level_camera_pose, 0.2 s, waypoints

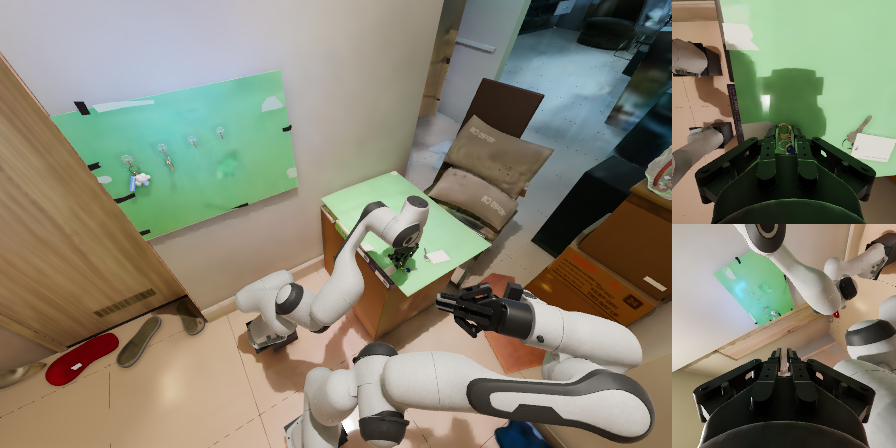R 241 556 291, -95 6 31, -10 89 -45, 11. L 254 894 638, 0 100 1, 88 -1 47, 22. Camera 1512, 0 72 69, 100 0 0
R560639323405506531490589455011 L563724409500600501588499547022

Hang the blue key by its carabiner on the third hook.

R560639323405505531490589455011 L563719410500600500588500547000
